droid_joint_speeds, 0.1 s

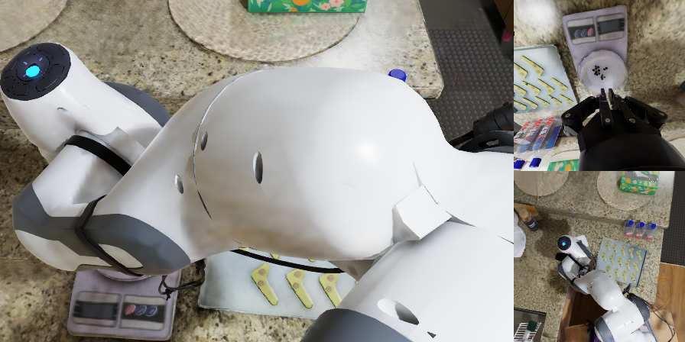R joints 3 12 17 -119 -20 137 70, 582 176 114, 17 -13 -98, 58 81 -1, 13. Camera 90 180 812, 55 -24 -80, -37 -93 2

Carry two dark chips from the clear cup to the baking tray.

[0.00, 0.13, -0.10, -0.22, -0.55, 0.57, -0.02, 0.83]
